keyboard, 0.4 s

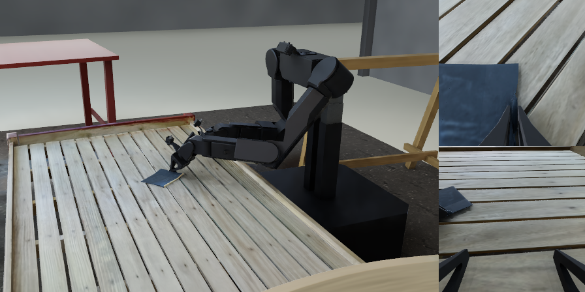R -142 743 2003, -88 40 -27, -30 -1 95, 99. L -195 771 1832, -56 77 31, 48 0 88, 9. Camera 794, 0 34 94, 100 0 0

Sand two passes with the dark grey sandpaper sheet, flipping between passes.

L> d10 s27 q1 x9
